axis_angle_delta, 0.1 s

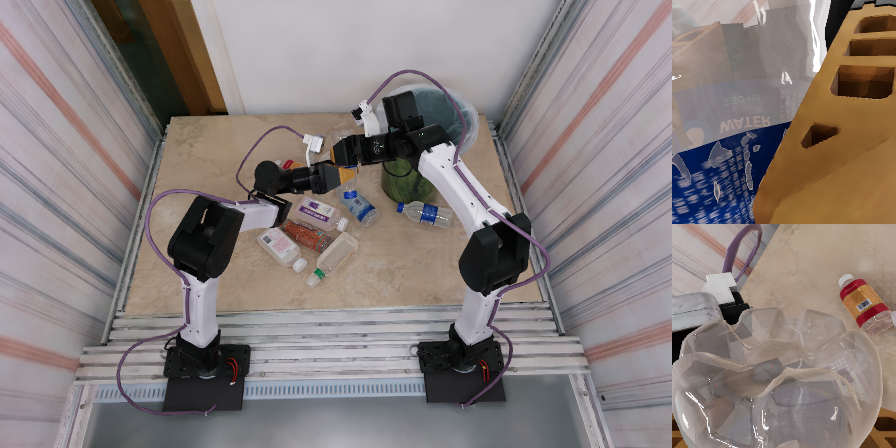R 411 -23 280, 28 79 -55, 54 -60 -59, 50. L 363 -46 273, -1 -98 21, -66 16 73, 86. Camera -161 -1 969, 49 -1 -87, -2 -100 0

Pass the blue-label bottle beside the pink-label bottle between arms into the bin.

right position: 0.2 -4.7 4.7; rotation: -0.55 0.14 -0.82 9.4; gripper: 0.9
left position: -0.5 4.7 -2.8; rotation: 0.77 0.56 0.32 6.3; gripper: 9.3
